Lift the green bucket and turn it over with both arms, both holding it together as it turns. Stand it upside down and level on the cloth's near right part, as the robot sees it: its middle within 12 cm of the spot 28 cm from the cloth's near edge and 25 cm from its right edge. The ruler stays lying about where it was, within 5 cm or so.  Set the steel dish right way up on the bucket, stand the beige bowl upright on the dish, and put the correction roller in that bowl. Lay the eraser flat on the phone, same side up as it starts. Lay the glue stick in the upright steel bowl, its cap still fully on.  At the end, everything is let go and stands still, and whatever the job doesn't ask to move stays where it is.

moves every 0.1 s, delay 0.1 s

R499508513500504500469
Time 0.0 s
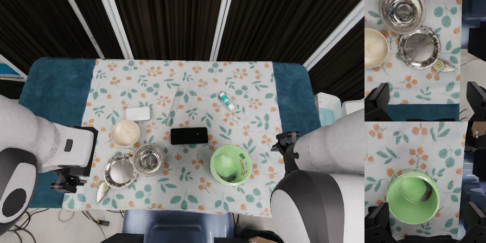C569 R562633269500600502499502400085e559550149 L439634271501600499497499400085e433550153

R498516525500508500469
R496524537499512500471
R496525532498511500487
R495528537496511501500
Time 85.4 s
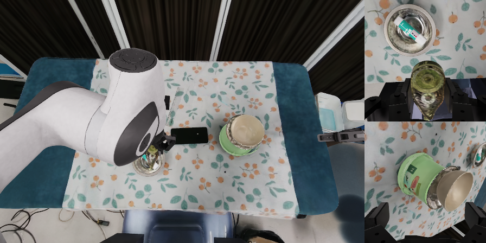C569 R607649294430570513429434475085e574548214 L480646283496598481600503493035e439542191

L544492501497498497490
L546493502497498497490
L548493503497497497490
L552493505497497497490
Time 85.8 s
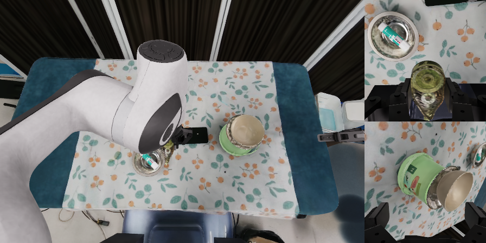C569 R607649294430570513429434475085e574548214 L491646287497598480600502497035e442542198

L544493502497498497490
L546494502497498497490
L548495503497497498490
L552495505497497498490
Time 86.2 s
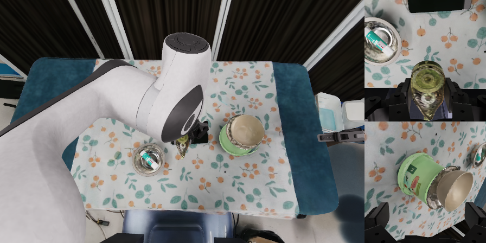C569 R607649294430570513429434475085e574548214 L504646291499598480600502502035e446544207

L544494502498498498490
L545496503498498498490
L545497504498498499490
L549498506498498499490
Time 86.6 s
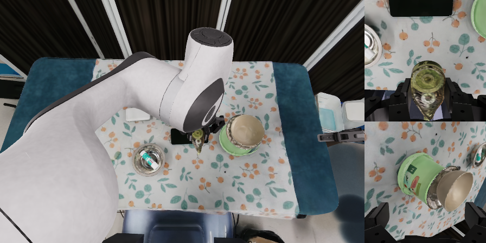C569 R607649294430570513429434475085e574548214 L514648295501598479600500505035e449547214

L540496504
L541498505499499500490
L542499506
L547499507500498501490
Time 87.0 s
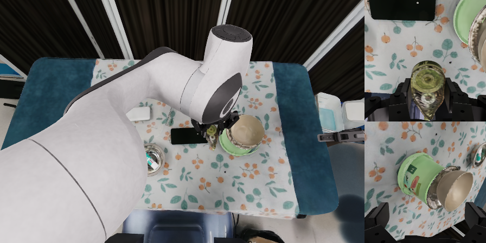C569 R607649294430570513429434475085e574548214 L525650298503598478600499509035e453551222

L540497504
L542498504499499500490
L543499505499499500490
L544499507
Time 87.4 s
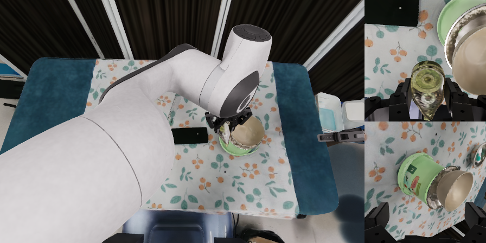C569 R607649294430570513429434475085e574548214 L537654303504598478599499514035e459557230

L538496504499500501490
L535495503499500501490
L531493501
L528491501499500500490
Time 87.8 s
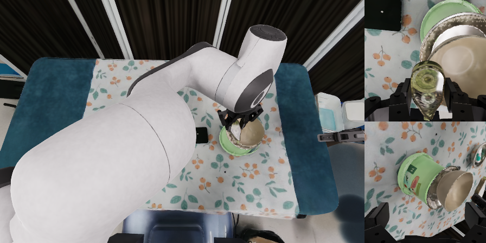C569 R607649294430570513429434475085e574548214 L545657306504598478599500516035e463562236

L525490499
L521489498
L518488497
L516487496500501501490
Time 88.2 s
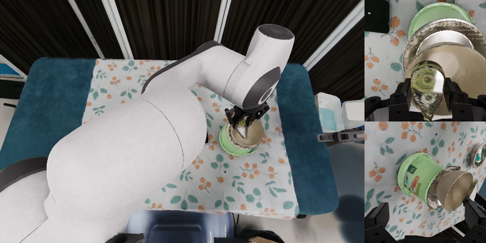C569 R607649294430570513429434475085e574548214 L551659308505597477598499518035e466567239

L515486495
L515486494
L515486494
L512486494
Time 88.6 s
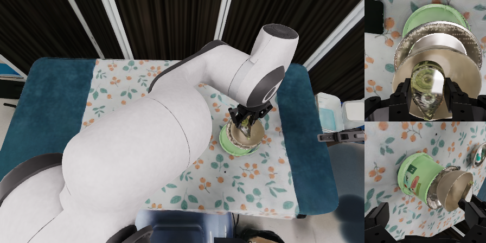C569 R607649294430570513429434475085e574548214 L554660309505597477598499519035e468569241

L509485493
L506484492
L505483492
L504483491
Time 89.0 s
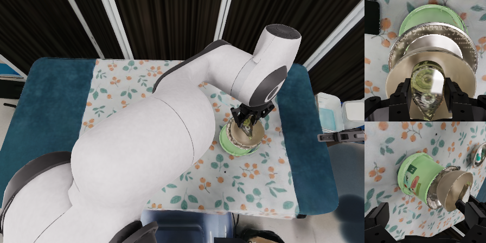C569 R607649294430570513429434475085e574548214 L556661310505597477598499520035e469571242

L505483491
L504484492
L502488493
L498492496
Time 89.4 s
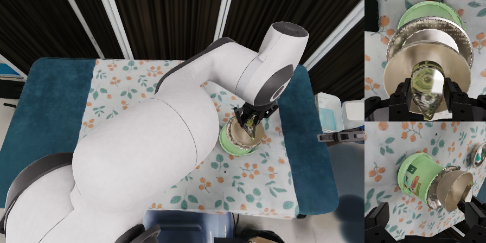C569 R607649294430570513429434475085e574548214 L558658308504597477598500517035e470571241

L496496498
L495499499
L496501499
L497502498
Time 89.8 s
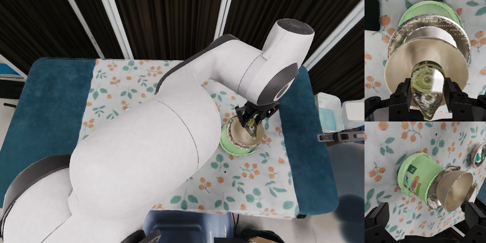C569 R607649294430570513429434475085e574548214 L557656308504597478598500517035e470570240

L498502497
L499501497
hold
hold
